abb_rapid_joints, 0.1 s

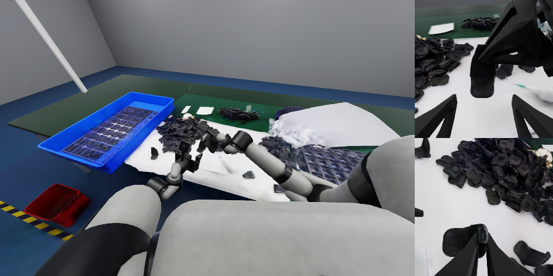R joints -12 24 -45 -124 -1 55 -16, 499 86 135, 50 59 -63, 84 -49 21, 8. L joints 39 53 2 -149 27 16 0, 435 124 126, 85 -44 -28, -46 -89 0, 62. Torso joints 673. Base. Camera 64 62 595, 71 1 -70, 2 -100 0
T_ROB_R: MoveAbsJ [-11.9,23.5,-44.6,-124.1,-0.8,54.7,-16.0], vmax, fine, tool0;
T_ROB_R: g_MoveTo 8.3;
T_ROB_L: MoveAbsJ [39.2,52.8,2.5,-149.2,27.4,15.6,0.3], vmax, fine, tool0;
T_ROB_L: g_MoveTo 61.5;
Set_torso [673.0];
Set_base [0.0,0.0,0.0];

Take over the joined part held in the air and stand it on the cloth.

T_ROB_R: g_MoveTo 0.0;
T_ROB_L: MoveAbsJ [37.9,52.8,1.1,-148.3,27.5,15.5,0.4], vmax, fine, tool0;
T_ROB_L: g_MoveTo 63.2;
